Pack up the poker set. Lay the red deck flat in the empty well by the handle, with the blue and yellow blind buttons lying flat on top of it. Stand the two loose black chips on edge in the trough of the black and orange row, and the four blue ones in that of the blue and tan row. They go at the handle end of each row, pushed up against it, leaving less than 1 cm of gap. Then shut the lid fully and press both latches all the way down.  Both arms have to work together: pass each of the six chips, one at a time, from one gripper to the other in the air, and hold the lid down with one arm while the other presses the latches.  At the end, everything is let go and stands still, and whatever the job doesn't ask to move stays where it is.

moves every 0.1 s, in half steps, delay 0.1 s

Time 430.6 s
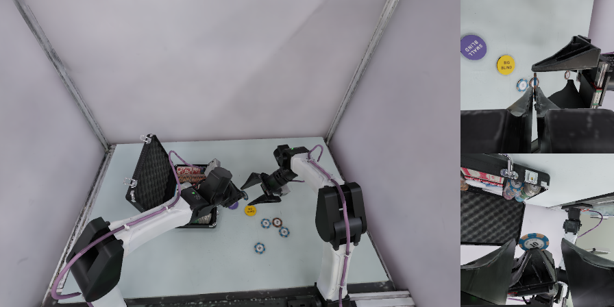C549 R518686353434574485535512407061 L511679355545562564574433513003

R570530491519496443492 L394538503469528573498
R577542481523496429494 L382574503460532586498
R579548471526494419500 L374604492454536596498
R576558467526494419500 L377614479452536590498
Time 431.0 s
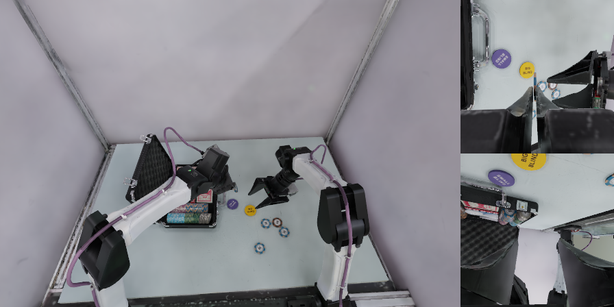C549 R526692351453587487538507408054 L503677362534575557588453509003

R569564475525496421500 L379606473456532582498
R565564487525500435500 L393582471465524563498
R560560499524502445500 L409562476474518549498
R548544512524504461500 L429544479481510531498
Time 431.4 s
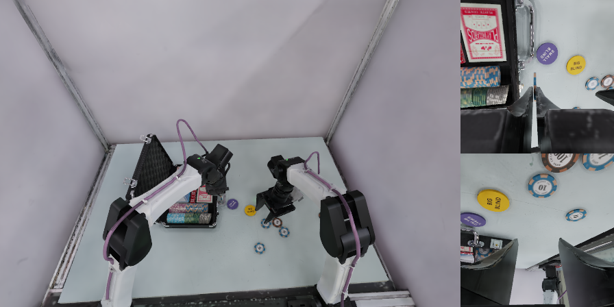C549 R534705341488599489545496411054 L491692361511591539599487501003

R537530520523504475500 L445532486487506521498
R525514523521504485500 L454522488489504516498
R519506523518502491500 L461520486489502514498
R513494523516502495500 L463520484489500512498
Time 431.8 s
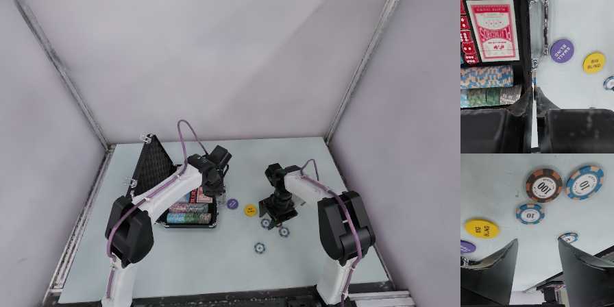C549 R537710340497600492545494411054 L489694361509592538600492498003

R511490521514502495500 L463520484489500512498
R511486519514502495500 L463520484489500512498
R511486517512502495500 L463520484489500512498
R511486517512502497500 L465518484489498512498
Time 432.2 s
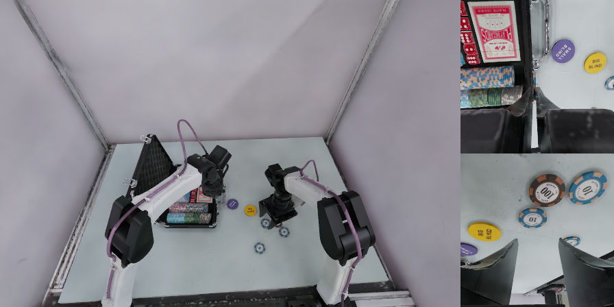C549 R538711341498600494545496411054 L487694362508592537600493498003

R509484514512502497500 L473516483492498510498
R509486512510502496500 L487508487494500506498
R508490510506502496500 L496504492
R506498506
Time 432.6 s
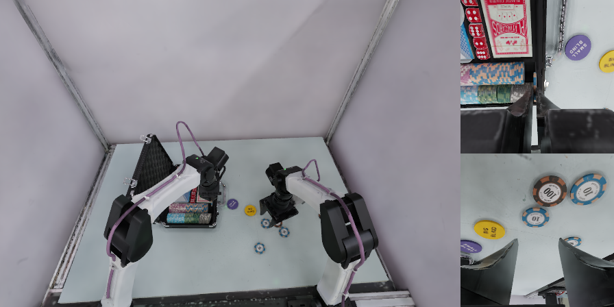C549 R539709343499600499544500410054 L483697359503594533600497498003

R504502504 L504496500
R500502502 L504496502
L504496502
L506496502
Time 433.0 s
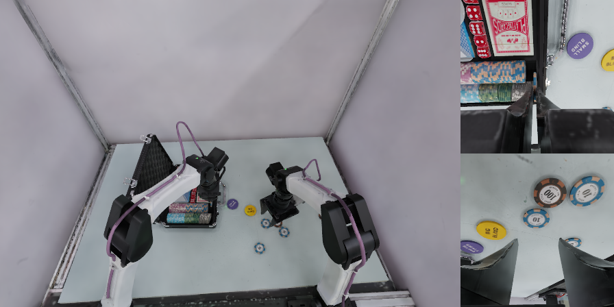C549 R539709343500600499544499410054 L483697359503594533600498498003

L504496502
L504496502
L504496502
L504496502
L504496502
R500520504 L506508502
R502536508 L506518502
R502548506 L502532502
R500556504502500500500 L498544502
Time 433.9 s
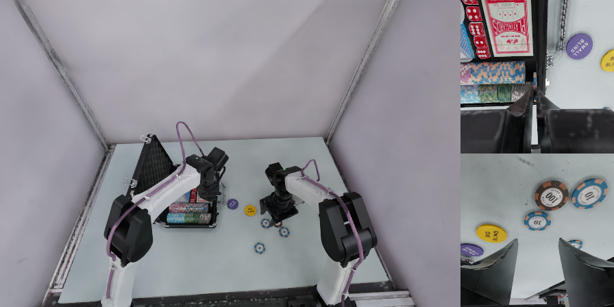C549 R539712344500600499544499410054 L484698359503594533600497498003

R502552496 L492544502
R504544494 L486534507
R502530496 L484522509504500496498
R502520496 L481512511504500494498
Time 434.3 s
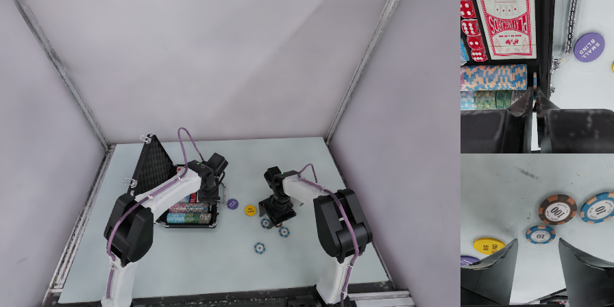C549 R538717344500600499544499410054 L482704358502595532600499498003

R504514494 L488500509506500494498
R504514490 L492490510506500494498
R505514488 L494484508506500494498
R505512488 L494484506504500496498
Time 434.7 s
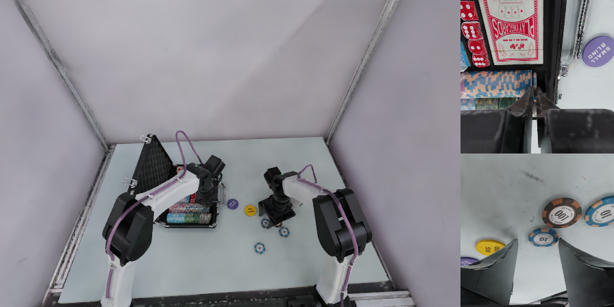C549 R538719345499600500544500410054 L480707359502595532600498498003

R504506494 L492484506504500496498
L492484504
L492484504
L494486504
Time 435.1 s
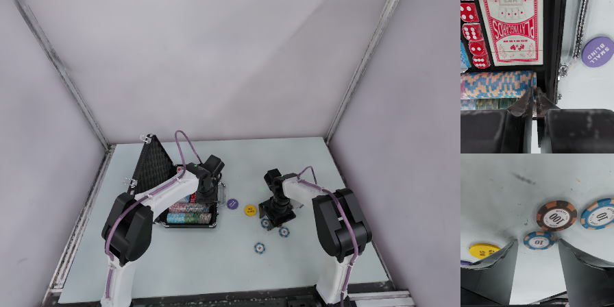C549 R539719344500600499544499410054 L480706359503595532600497498003

L496490502
hold
L502504498
L502504498
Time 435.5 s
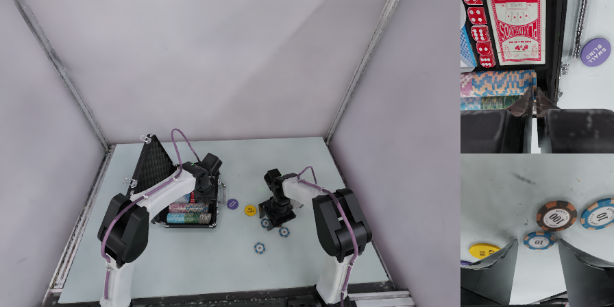C549 R539719344500600499544500410054 L479705360504594534600496499003

L502504498
L502504498
L502504498
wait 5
R498500498500500500474 L500502500500500500514
R498500498500500500474 L498502500500500500508
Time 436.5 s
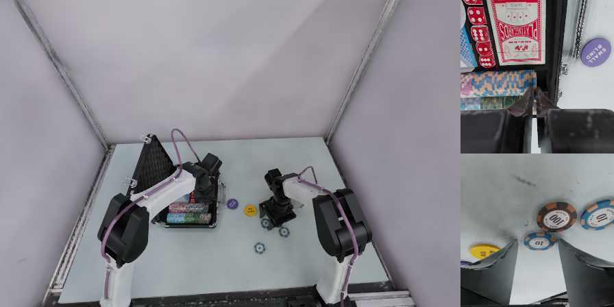C549 R539719344500600499543500410051 L479705360504594534600496499003

R498500498500500500480 L498502500500500500506
R498500498500500500490
R498496500500500500490 L502494502
R500492500500500500490 L502490502
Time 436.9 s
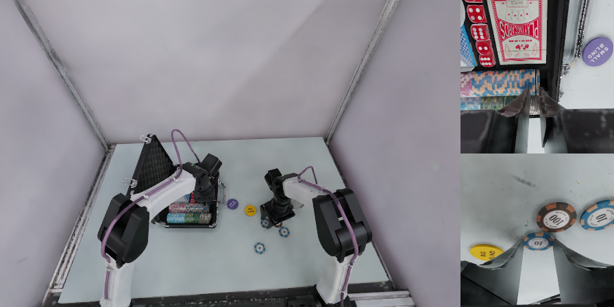C549 R539719344500600499543500410039 L479705360504594533600497499010

R498480502500500504490 L504480500502498498500
R494468504498500508490 L506470500502498496500
R482448509497500520490 L520448495507494484500
R469426519495500532490 L532424491511490474500
R451400532494500550490 L557394482520482453518
R434382537491500566490 L577380471525476437518
R419374532487498579490 L602380464529472421514
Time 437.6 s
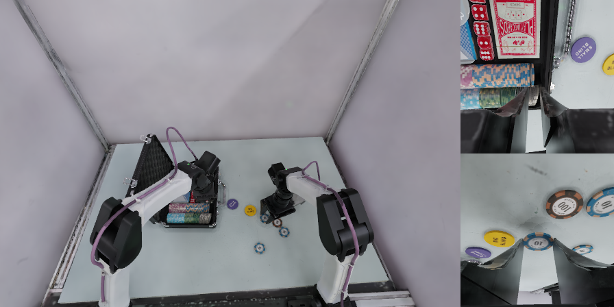C549 R536710349485599499540505409039 L482695357513591541599484505027

R409374524480496589490 L621380469532468411500
R405384516478494587490 L625396481532470413500
R405388510480494583490 L622406493530472417500
R416396504485494571490 L606424507525476431500
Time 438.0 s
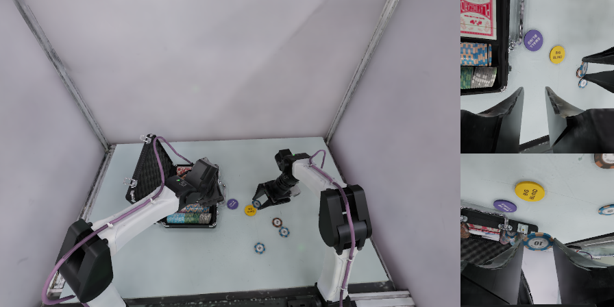C549 R526697354453588492536512408039 L496682351535575556586451512027

R428402503487496562490 L588438512521480443500
R444418500492496548490 L563452519514486459500
R456434498494498536490 L543462520511490470500
R468448497497498526490 L527470517509492480500
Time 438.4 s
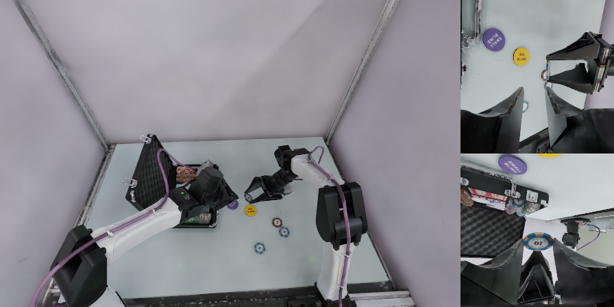C549 R519689355437577489534514407039 L505678351545564563574434514027

R476456499497498520490 L520478511507496486500
R480460499499498518490 L516486507504498490500
R480462499499498516490 L514490503504498492500
R480464501499498516490 L514490503504500494500
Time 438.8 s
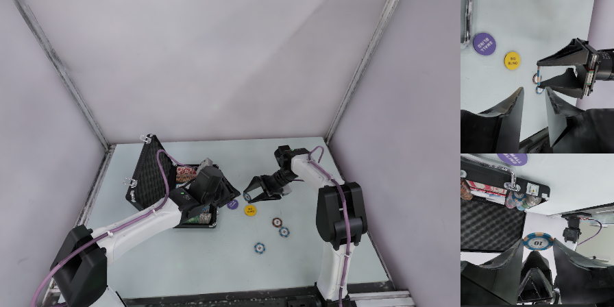C549 R519688355435575488534514407039 L506677352546561565571431515027

R482464501499498516490 L512492503502500494500
R482468501499498514490 L512490503
R486478499500498510490 L508492502
R490490498498500506490 L506496500
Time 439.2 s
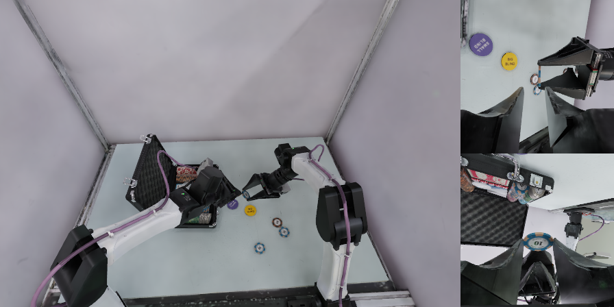C549 R517685355432572488533516407039 L507676353546560565570430514027

R494496496 L504498500
hold
hold
hold
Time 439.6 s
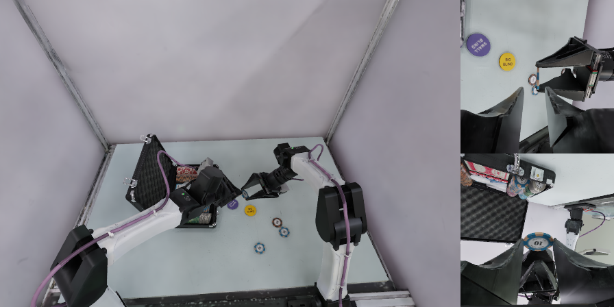C549 R516683355430570488533517407039 L507676353547559566569429514027

R502504500
R502504500
hold
R502504500
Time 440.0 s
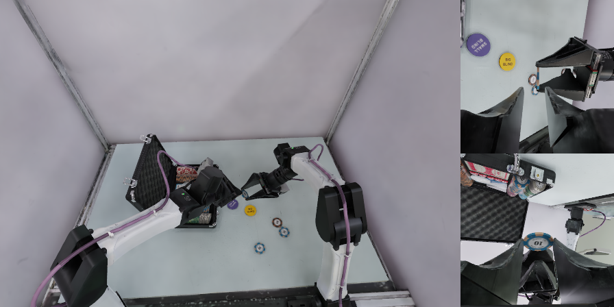C549 R516683355430570488533516407039 L507676353547559566569429514027

R502504498
R502504498
R502504498
R502504498 L506504502
R502504498 L510510504
R502504498 L520518509
R502504498 L529522513
L531514513
L529504515
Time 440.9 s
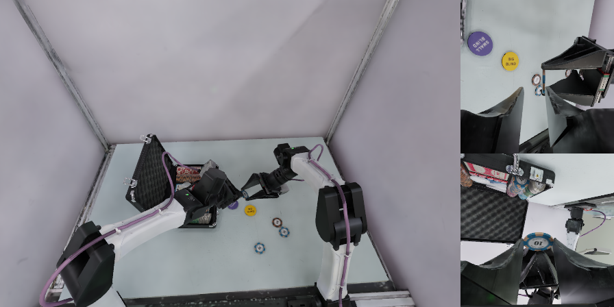C549 R516684355430571487533516407039 L509680353546562564571431515027

L519490515506498496500
L513484513506498496500
L510482510506498496500
L508482510506498496500
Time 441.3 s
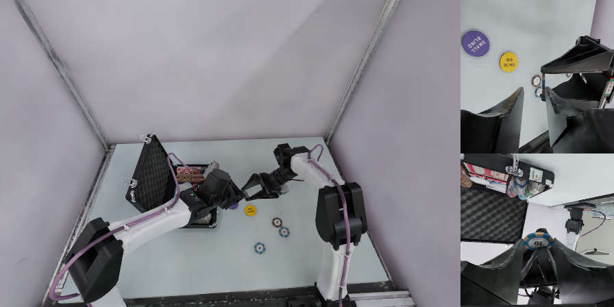C549 R516684354430571487533516407039 L511682354547561564571431514027

L508484510506496496500
L506484508504496496500
L506486508
L504490506
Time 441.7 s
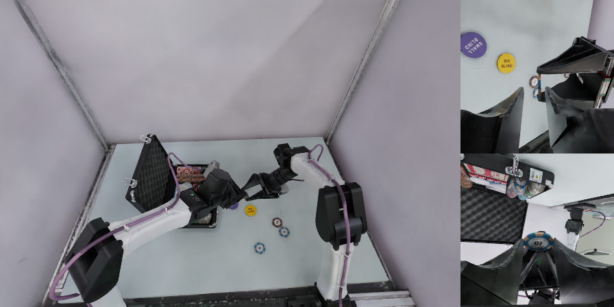C549 R516684355431571487533516407039 L512681354547560565570430514027

L500496504
hold
L498504500
L498504500
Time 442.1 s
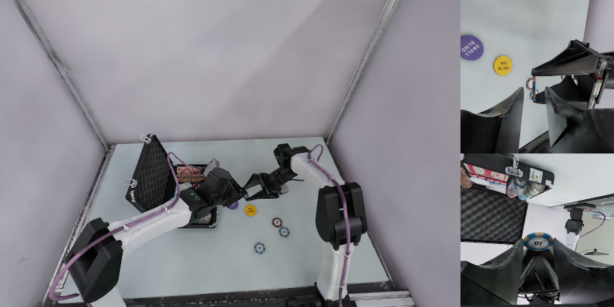C549 R516684355431571487533516407039 L512680355547559566569429514027

L500504498
L498504498
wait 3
L498502498500502502473
L500502498500502502473
L500502498500502502482
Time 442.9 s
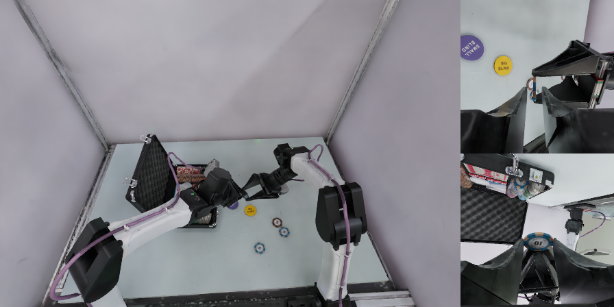C549 R516684354431571487533515407039 L512680355547559566570430514002

hold
hold
hold
R500498500500500500524
R500498500500500500524
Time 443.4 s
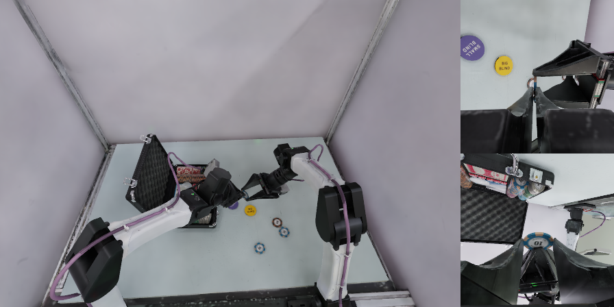C549 R516684354431571487533515407041 L512680355547559566570430514002

R504496502500500500520 L498498498
R508496502 L494494496
R514496501502500498500 L484494495498502506498
R522496499502498496500 L476492493496504510498
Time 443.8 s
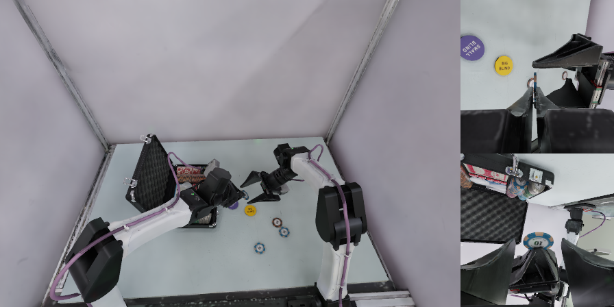C549 R516684354431571487533515407062 L512680355546559566570430514003

R531502485505498484500 L456494496491510524498
R539510472507498474500 L442494501487514533498
R544522444512496456492 L422504509480522551498
R547530422514496445492 L401528514473526569498
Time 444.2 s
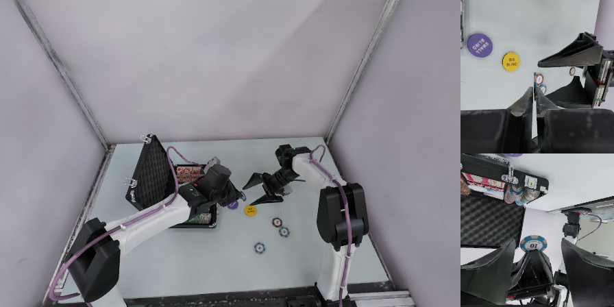C549 R520686351437577487534512407060 L508677355543566562578438511003

R546546404519496429494 L389568509464530583498
R541562396522496419500 L380598497456534592498
R536578401522498419500 L382604487456532586498
R538586418521502423500 L387594485461528576498
